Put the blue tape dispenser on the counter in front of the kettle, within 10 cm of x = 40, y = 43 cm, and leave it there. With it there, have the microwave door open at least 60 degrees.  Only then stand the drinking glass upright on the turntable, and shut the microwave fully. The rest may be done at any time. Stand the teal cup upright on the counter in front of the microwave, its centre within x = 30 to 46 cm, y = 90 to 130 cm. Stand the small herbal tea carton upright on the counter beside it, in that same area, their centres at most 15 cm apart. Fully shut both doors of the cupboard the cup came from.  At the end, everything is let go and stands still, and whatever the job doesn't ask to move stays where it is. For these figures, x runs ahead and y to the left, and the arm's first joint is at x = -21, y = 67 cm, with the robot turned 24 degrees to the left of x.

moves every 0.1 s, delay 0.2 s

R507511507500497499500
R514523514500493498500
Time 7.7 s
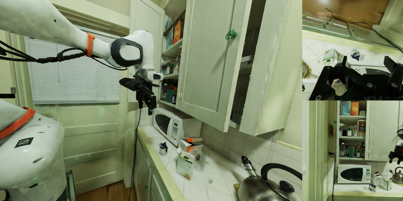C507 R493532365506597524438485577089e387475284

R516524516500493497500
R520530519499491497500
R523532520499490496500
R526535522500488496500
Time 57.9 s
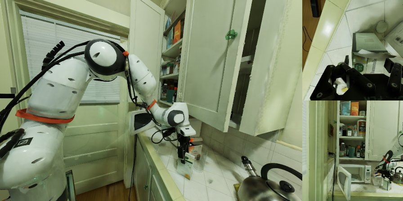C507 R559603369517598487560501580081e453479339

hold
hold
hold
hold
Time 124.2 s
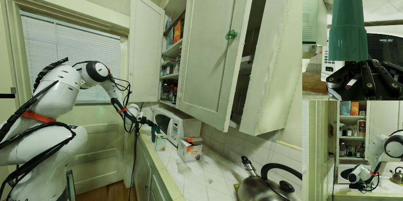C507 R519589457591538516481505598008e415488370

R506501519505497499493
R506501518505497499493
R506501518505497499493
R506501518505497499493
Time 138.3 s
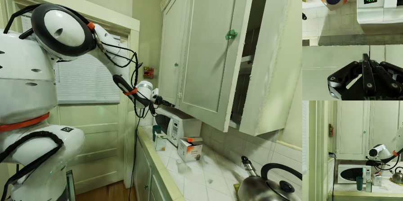C507 R549530422594529517482500598000e428466322

R497504447498503501500
R495505456498502501500
R495505454498502501500
R495505453498502501500
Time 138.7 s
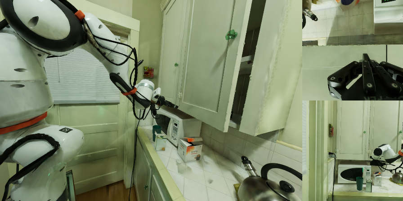C507 R552530409594530513486500599000e428466313

R496505449498503502500
R495505457e493504462
R496505457499502501500e493505463
R497506457499502501500
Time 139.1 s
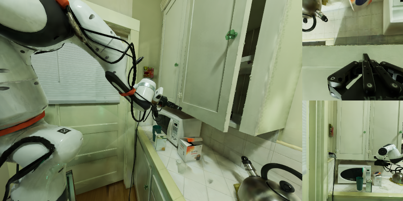C507 R554530397594532509491500600000e428466305

R499507455499502502500
R496506466
R503506468499501502500
R509507470499501501500
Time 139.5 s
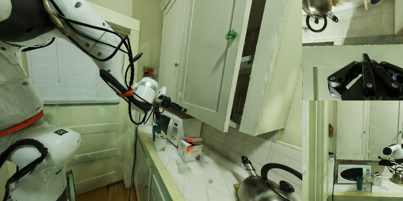C507 R558529384594533504496500600000e426467298

R511509474
R519508477499500501500
R526506479499501501500
R520505488
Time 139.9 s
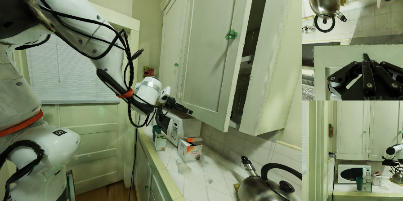C507 R561530375594533500500500600000e425468295

R524506493
R527507498498500500500
R530507500
R531507503
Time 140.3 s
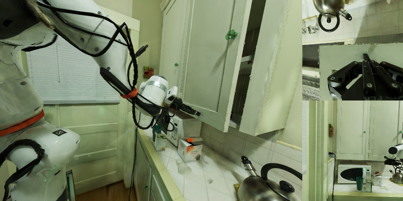C507 R569529367594534498502500600000e427467297

R523506506
R519507510
R516507511
R512507510
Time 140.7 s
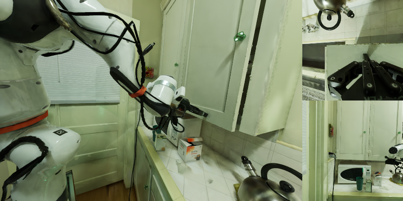C507 R578529365594534497503501600000e430467306

R510507509
R508507509
R507507509
R507507509
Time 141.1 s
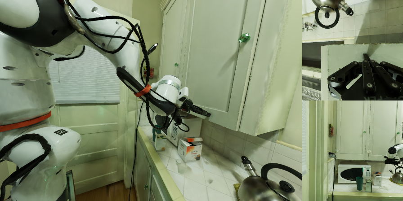C507 R582529366594533497502502600000e432467313

R504507508
R504507508
R504507508
R500500500500500500500
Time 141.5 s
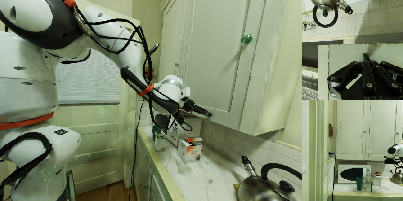C507 R584529367594533497502502600000e433467317

hold
hold
hold
R487500497
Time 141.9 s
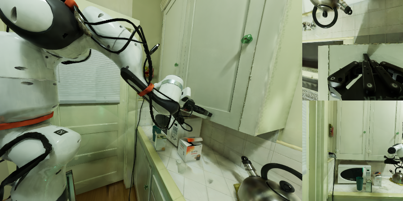C507 R585529367594534498502502600000e433467316

R474500494
R460501491500500500540
R446504489500499501540
R448505489500498501540
R444506488500498501540
R444506488500498501540
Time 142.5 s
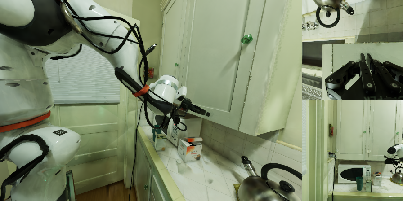C507 R579528366594532495504502600017e430467308

R445508489500498501540
R455507492499498501540
R460507492499498500540
R464507493499498500532
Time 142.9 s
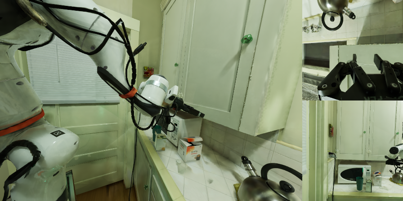C507 R567528364594533496504501600053e425468294

R466507494499499500523
R469507495498499500514
R472507495498499500505
R474507496
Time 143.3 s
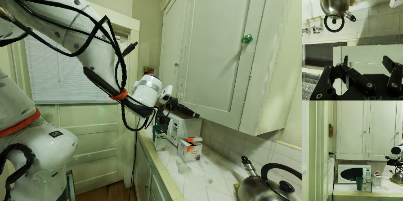C507 R561529362594534497503500600087e421469287

R476508496
R477508496
R477508496
R479508496
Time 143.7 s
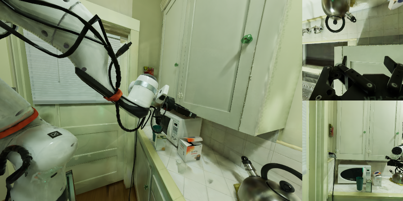C507 R557529361594533497503501600089e419471283

R482507497
R485507497
R486507498
R487508498
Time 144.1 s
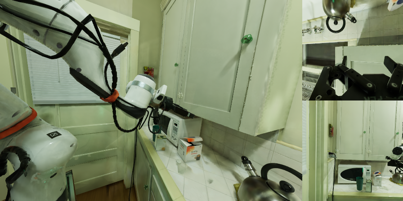C507 R554529361594533497503501600089e417471281

R487508499
R489507499
R492504500
R496501501
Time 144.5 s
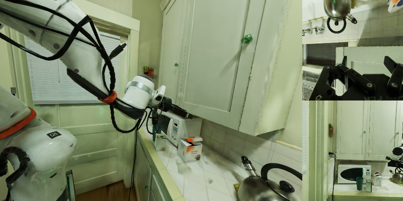C507 R553530360594533497503502600089e417472280

hold
R501499502
R502500502
R502501501
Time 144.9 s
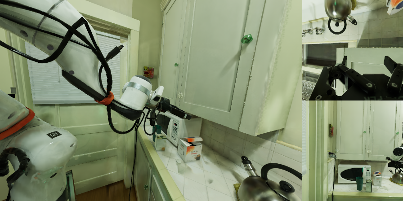C507 R551530360594534497502502600089e416473278

R502501500
R502501500
R503501500
R502501500
R502501500
R502500501
